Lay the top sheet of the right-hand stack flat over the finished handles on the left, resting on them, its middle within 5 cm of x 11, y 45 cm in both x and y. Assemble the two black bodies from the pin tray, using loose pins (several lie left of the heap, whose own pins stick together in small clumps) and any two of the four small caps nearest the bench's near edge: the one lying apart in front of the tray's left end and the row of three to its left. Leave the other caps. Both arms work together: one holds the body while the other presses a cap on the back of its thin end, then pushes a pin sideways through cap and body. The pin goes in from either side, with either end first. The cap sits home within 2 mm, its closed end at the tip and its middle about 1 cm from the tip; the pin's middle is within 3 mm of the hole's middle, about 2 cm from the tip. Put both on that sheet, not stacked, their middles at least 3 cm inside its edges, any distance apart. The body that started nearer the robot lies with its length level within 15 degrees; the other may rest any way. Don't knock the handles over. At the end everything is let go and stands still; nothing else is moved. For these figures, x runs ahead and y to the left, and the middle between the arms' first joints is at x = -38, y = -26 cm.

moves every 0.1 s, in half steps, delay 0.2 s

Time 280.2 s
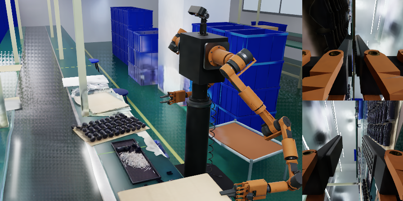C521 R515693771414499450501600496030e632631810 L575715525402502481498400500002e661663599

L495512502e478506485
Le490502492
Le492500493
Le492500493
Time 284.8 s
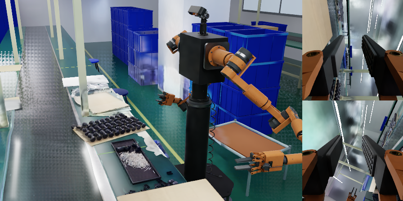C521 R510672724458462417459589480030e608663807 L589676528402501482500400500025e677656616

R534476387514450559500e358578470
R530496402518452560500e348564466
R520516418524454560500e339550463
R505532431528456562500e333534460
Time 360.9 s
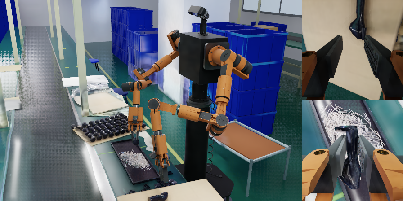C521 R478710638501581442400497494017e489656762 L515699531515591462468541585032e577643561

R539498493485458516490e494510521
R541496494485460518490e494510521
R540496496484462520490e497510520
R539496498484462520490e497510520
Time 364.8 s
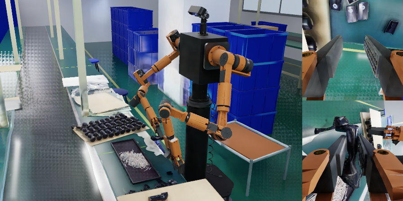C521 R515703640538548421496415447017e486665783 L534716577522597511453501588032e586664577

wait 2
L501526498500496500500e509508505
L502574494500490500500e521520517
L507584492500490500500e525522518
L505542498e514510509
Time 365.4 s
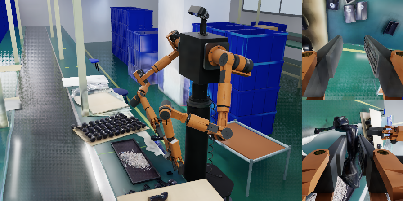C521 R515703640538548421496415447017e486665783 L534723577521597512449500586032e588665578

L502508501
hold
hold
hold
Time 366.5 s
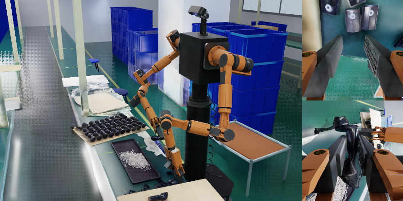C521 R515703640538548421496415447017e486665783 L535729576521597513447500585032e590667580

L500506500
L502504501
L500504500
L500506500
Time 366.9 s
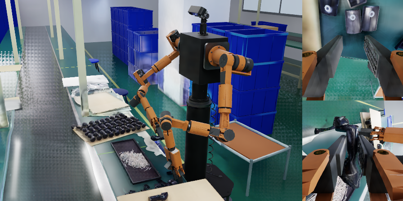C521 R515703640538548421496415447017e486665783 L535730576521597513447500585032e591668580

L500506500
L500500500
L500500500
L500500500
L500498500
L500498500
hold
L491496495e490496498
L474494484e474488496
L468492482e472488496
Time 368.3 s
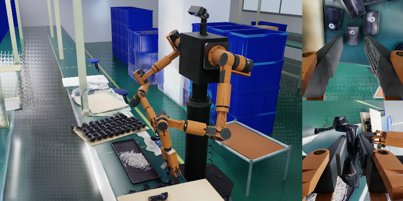C521 R515703640538548421496415447017e486665783 L530729574521597513447500585032e586666579

hold
L501502498
L500504500
L500504500
L501504498
L500504500
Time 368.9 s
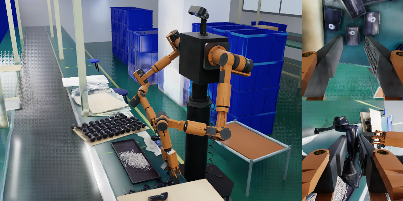C521 R515703640538548421496415447017e486665783 L530729574521597513447500585032e586666579

L500506500
L500506500
L500504500
L500500500
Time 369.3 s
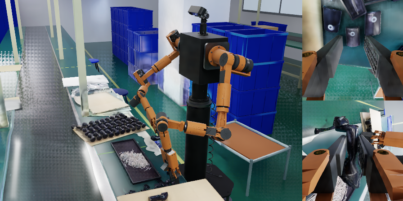C521 R515703640538548421496415447017e486665783 L530730574521597513447500585032e586666580

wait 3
L500502500500500500467
L500502500500500500467
L500500500500500500479
L500502500500500500482
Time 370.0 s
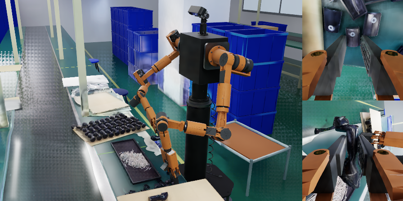C521 R515703640538548421496415447017e486665783 L530730574520597513447500585018e586666580

L500502500500500500482
L500502500500500500482
L499466504
L499432508
L489416528
L482410549
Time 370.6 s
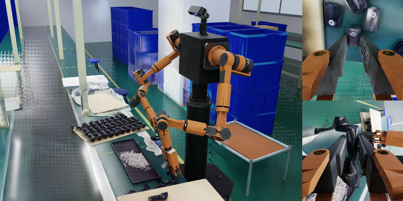C521 R515703640538548421496415447017e486665783 L531724575521597513447500585018e584665580

L487448529
L495488507
hold
hold
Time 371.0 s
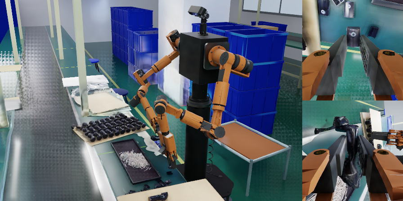C521 R515703640538548421496415447017e486665783 L527712581520597513447500585018e578664581

hold
L490500520508506501490e490500505
L461498575530522505490e465498519
L431484637554540510490e437496536
L416462676568550517490e422492548
L419440681573550523490e421486551
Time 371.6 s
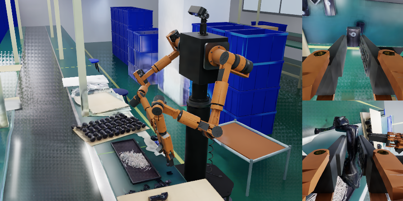C521 R515703640538548421496415447017e486665783 L523712592521594526458485590018e574664584

L432430658562542523490e431484547
L457448601539526515490e456488531
L484478537515508506490e483494511
L498496506
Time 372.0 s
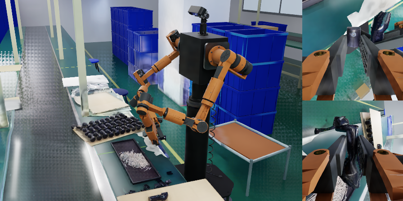C521 R515703640538548421496415447017e486665783 L508700626523577560494440580018e560661593

hold
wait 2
L496500518e496502509
L489502547e490510526
L489502551e489510530
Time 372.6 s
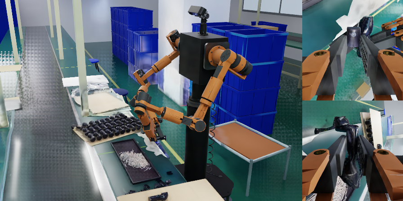C521 R515703640538548421496415447017e486665783 L506698630523575562496437577018e557661595

L495500526e494504515
L500500506
hold
hold
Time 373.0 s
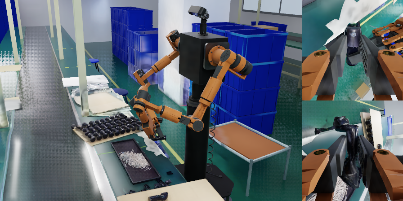C521 R515703640538548421496415447017e486665783 L504698637522574563497436577018e556662599

hold
L497502501e499500502
L495510507499500504490e502504507
L495512507e503506508
L497506503e501502503
hold
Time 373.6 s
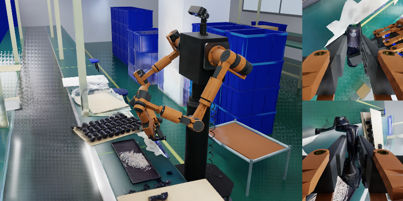C521 R515704640538548421496416446017e486665783 L504699638521575562498437577018e557663599

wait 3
L502502501
L502504501
L501504503
L501502503
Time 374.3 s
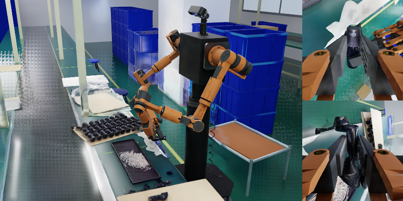C521 R515704640538548421496416447017e486665783 L504700638521575562498437577018e557663599

L503502503
L503504503
L501504503
L501504503
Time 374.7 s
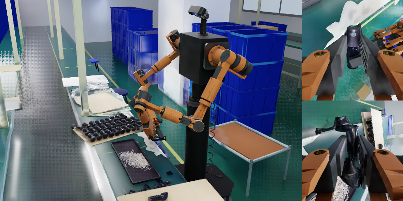C521 R515704640538548421496416446017e486665783 L504700639521575562498437577018e557664600

L504504501
L504504501
L503504503
L503504503
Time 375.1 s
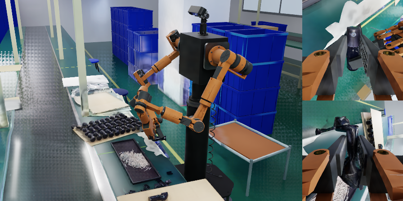C521 R515704640538548421496416446017e486665783 L504701639520575562498437577018e558664600

L501504503
L500500500
L500500500
hold
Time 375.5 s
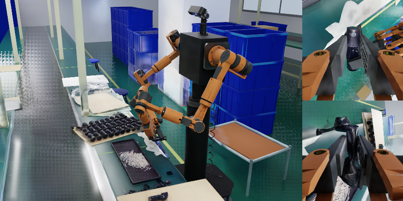C521 R515704640538549421496416446017e486665783 L504702639520576562498437577018e558665600

hold
L502500501500500500516
L502500501500500500516
L502502501500500500514
L500502500500500500505
R503502503
hold
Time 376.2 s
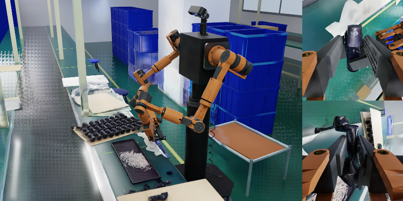C521 R515703640538548421496415447017e486665783 L504702640521575562497437577032e558665600

hold
L500472477
L502444454
L501462470
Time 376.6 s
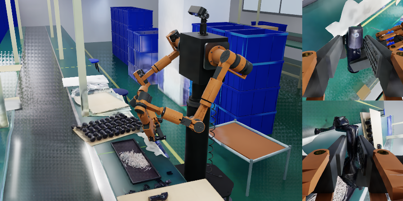C521 R515703640538548421496415447017e486665783 L505700638522575562497437577032e558664599

L498492493
hold
hold
hold
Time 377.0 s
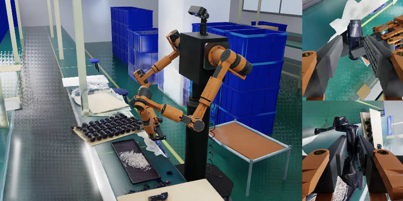C521 R515703640538548421496415447017e486665783 L504695634521576562497437578032e557662597

L499506497497502501500e503500499
L497522486493506508500e506502496
L493544467485512516500e513508494
L491560452477520521500e518508492
L488568440471526525500e521510489
L486572430468532528500e524512488
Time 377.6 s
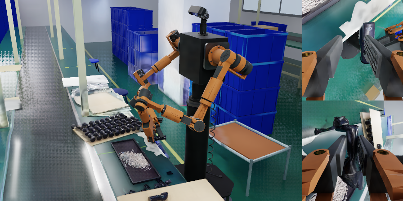C521 R515703640538548421496415447017e486665783 L503702629519582554509444582032e558662596

L485570420466538528500e526512486
L486560418465542525500e526510486
L485548422464542523500e524510488
L486538430468540518500e523508490
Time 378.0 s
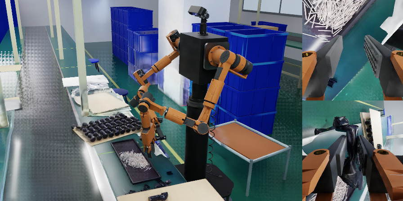C521 R515703640538548421496415447017e486665783 L500718611509596525547474584032e564665593

L487528439474536514500e518508492
L489518455479528511500e515506493
L494508476487516506500e510504495
L499502491496506500500e503500499
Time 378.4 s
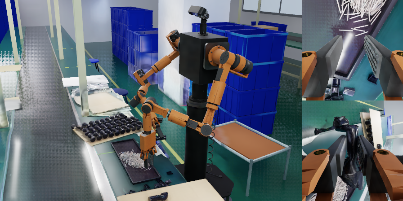C521 R515703640538548421496415447017e486665783 L497724599502600504568495573032e567666591

hold
hold
hold
hold
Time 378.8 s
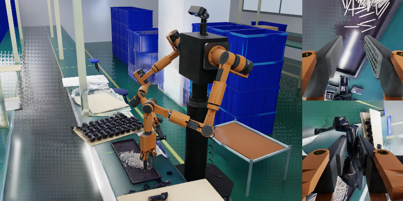C521 R515703640538548421496415447017e486665783 L497725598501600501572499569032e569667591

L499508497e503502499
L500518494497498501500e507502498
L501518492e508504497
L501510496e503502499
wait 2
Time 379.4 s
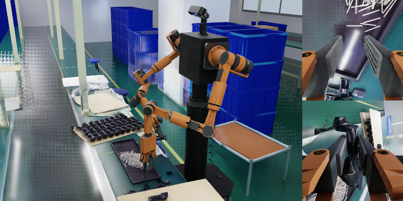C521 R515703640538548421496415447017e486665783 L496728596500600499572500570032e569667590

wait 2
L501504503e500500500
L500512504503502499500e503502499
L500516504e505502498
L501508503e504502500
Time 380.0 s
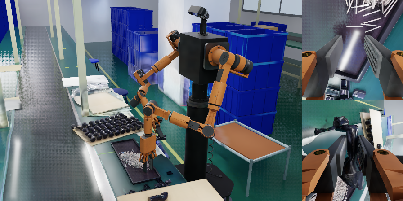C521 R515703640538548421496415447017e486665783 L496729597500600500572500569032e570667590

hold
hold
hold
hold
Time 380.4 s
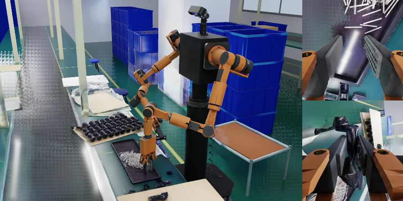C521 R515703640538548421496415447017e486665783 L497730597500600500572500569032e570667590

L500502500
L500504500
L500504500
L500504500
L500506500
L500500500
L500500500
L502502501
L502498501
L500496500
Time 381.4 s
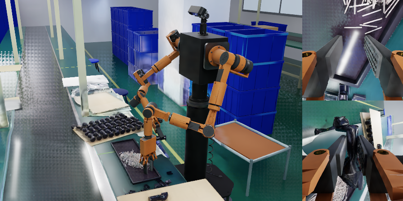C521 R515703640538548421496415447017e486665783 L497730597500600500572500569032e570667590

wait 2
L499500504
L496502505
L494504504
L494502504
L494500504
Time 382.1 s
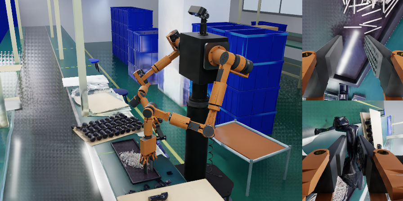C521 R515703640538548421496415447017e486665783 L496730597501600500572499569032e570667591

L494500504
L497500503
L496498505
L494500504
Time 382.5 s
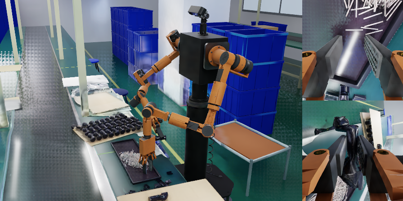C521 R515703640538548421496415447017e486665783 L495730597501600500572500570032e569667591

L495500502
L494500504
L497500503
L497500503
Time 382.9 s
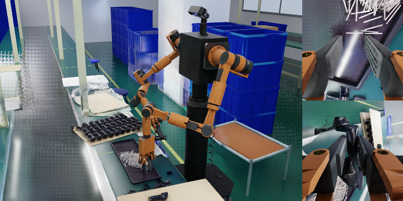C521 R515703640538548421496415447017e486665783 L495730598501600500572500569032e568667592

L497500503
L494500504
L494500504
hold
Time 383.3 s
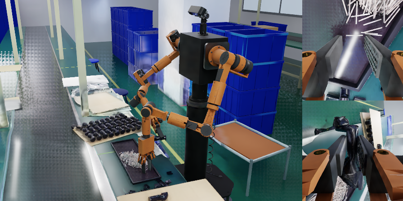C521 R515703640538548421496415447017e486665783 L494730599501600500572500570032e568667592

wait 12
L501502498
L500504500
L500500500
hold
hold
hold
L500502500500500500495
L500502500500500500495
L500500500500500500495
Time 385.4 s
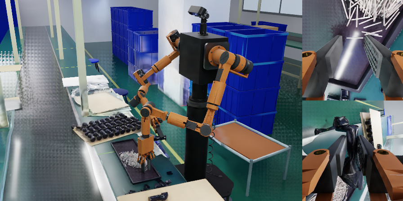C521 R515703640538548421496415447017e486665783 L493730599500600500572500569032e567667592

L500500500500500500493
L500500500500500500495
L500502500500500500493
L501502498500500500493
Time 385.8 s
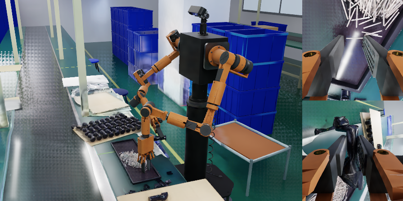C521 R515703640538548421496415447017e486665783 L493730599500600500572500569025e567667592

L500498500500500500495
L501500498500500500493
L501500498500500500493
L500500500500498500495
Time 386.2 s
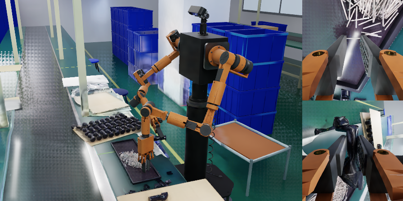C521 R515703640538548421496415447017e486665783 L493730600500600500572500569019e567667592

L500500500500500500493
L502500501500500500495
L503500499500500500495
L500470500500500500507
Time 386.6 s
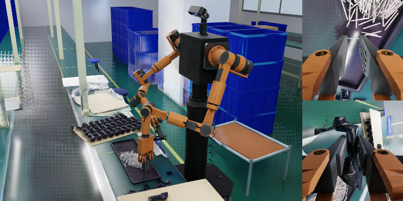C521 R515703640538548421496415447017e486665783 L493730600500600500572500569017e567667592

L500440500
L498460499
L500492500
hold
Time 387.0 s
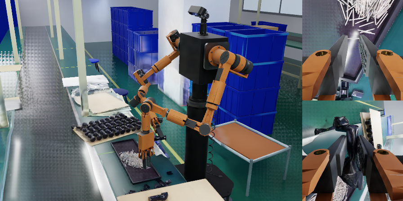C521 R515703640538548421496415447017e486665783 L493723600500600500573500569017e566666592

hold
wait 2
L495496492499490502500e498502506
L485490473498466506500e494508521
L479486449499440508500e491516540
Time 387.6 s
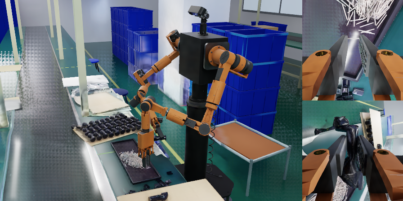C521 R515703640538548421496415447017e486665783 L493723599500600500570500571017e565666593

L488488436501418509500e490522554
L509498431502404505500e491524563
L533512440504402500500e491522569
L551522455504410495500e492518566
